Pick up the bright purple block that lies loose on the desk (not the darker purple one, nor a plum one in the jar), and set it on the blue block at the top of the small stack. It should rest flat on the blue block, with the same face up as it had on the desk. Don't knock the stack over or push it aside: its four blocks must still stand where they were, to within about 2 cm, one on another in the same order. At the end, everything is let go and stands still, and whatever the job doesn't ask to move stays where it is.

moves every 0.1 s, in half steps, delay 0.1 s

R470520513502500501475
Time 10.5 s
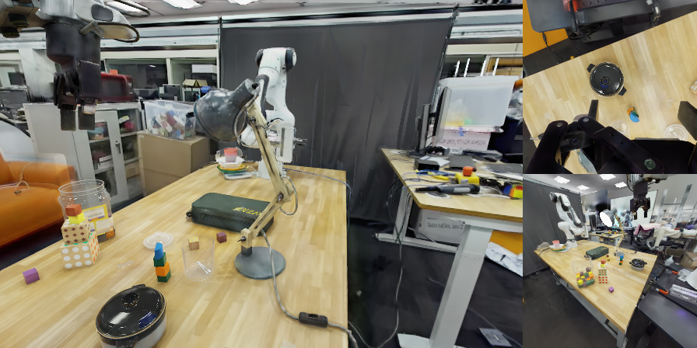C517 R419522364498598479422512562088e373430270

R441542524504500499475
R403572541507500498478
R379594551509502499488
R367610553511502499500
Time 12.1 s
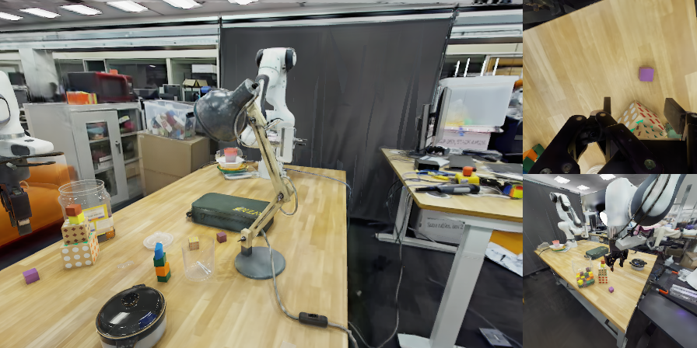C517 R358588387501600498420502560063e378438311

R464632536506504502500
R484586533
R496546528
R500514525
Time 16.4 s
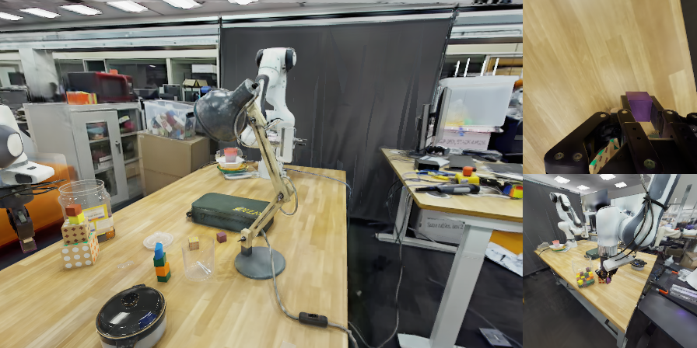C517 R353593397500600502423499563026e379444322

R618354458496496499490
R637378459496494499490
R649408461496494501490
R654428465496494501490
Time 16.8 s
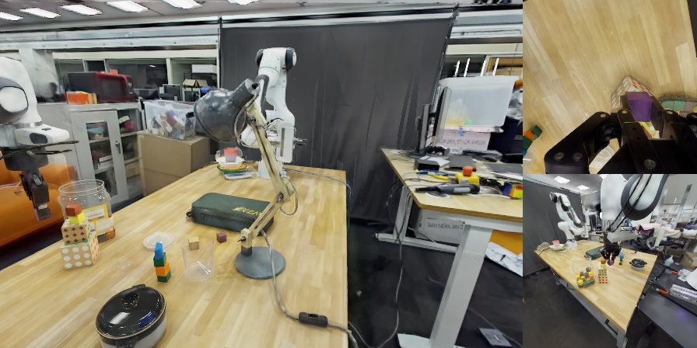C517 R371573397501600502423500563026e380435305

R659452468495494502490
R660468471495494502490
R659488475496494505490
R655500480496494505490
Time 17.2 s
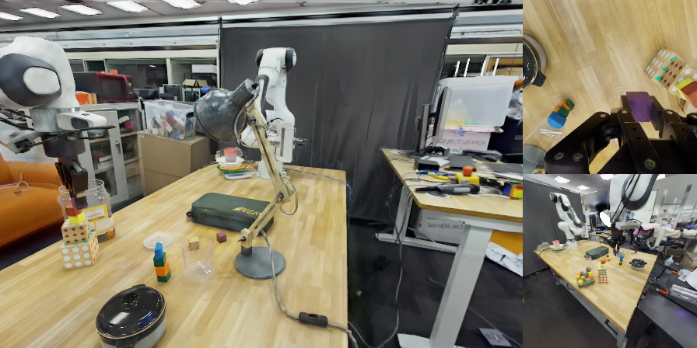C517 R401568394503600501423501563026e384433300

R651516487496494505490
R647530496496494505490
R643554503495494507490
R643570507498494506490
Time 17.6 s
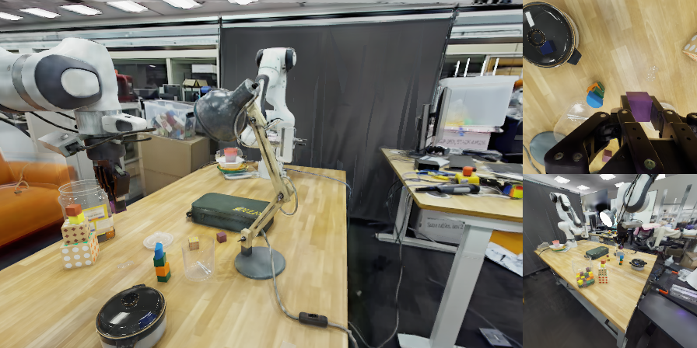C517 R421570393502600500423502564026e389435303

R621574510499492504490
R598572511499492504490
R557550511499492504490
R528526512499492502490
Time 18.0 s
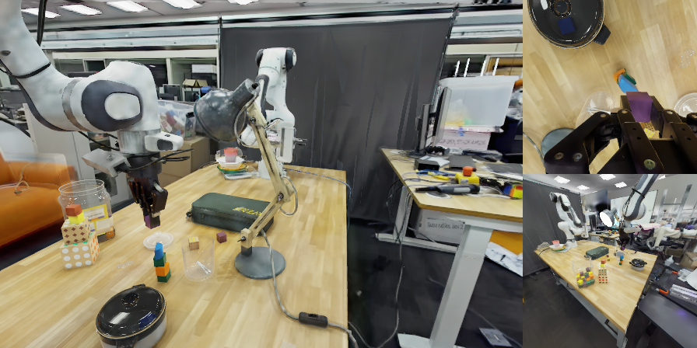C517 R437581393501600499423501564026e397439310

R509508510501492503490
R502498507501492503490
R501494503501492503490
R499496502501492503490
